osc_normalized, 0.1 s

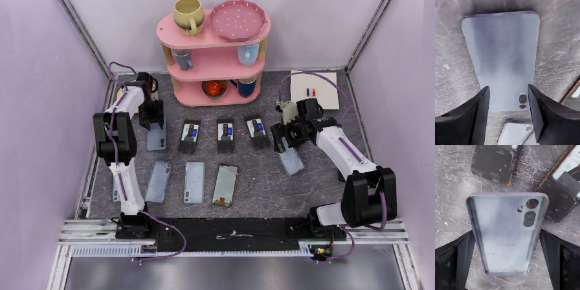R 292 -212 106, 39 35 -85, 49 -86 -13, 80. L 416 304 43, 15 2 -99, 9 -100 0, 47. Camera -166 -2 989, 46 4 -89, 0 -100 -4

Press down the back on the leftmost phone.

[0.034, 0.045, 0.022, 0.020, -0.071, 0.081, -0.58, 0.000, 0.001, -0.014, 0.000, 0.000, 0.000, -0.09]
